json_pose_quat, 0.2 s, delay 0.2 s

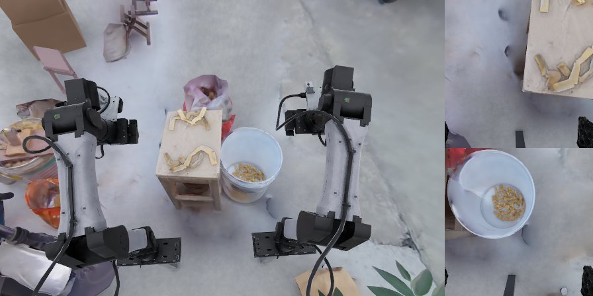R 275 -273 301, 45 2 -89, -2 -100 -3, 94. L 282 264 292, 46 -2 -89, 1 -100 3, 89. Camera -126 -10 874, 51 -3 -86, -6 -100 0
{"right": {"position": [0.275, -0.273, 0.301], "rotation": [0.015, -0.973, 0.013, -0.232], "gripper": 0.094}, "left": {"position": [0.282, 0.264, 0.292], "rotation": [0.012, 0.972, 0.006, 0.235], "gripper": 0.089}}

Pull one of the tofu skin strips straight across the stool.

{"left": {"position": [0.344, 0.241, 0.252], "rotation": [0.007, 0.969, 0.059, 0.241], "gripper": 0.071}}
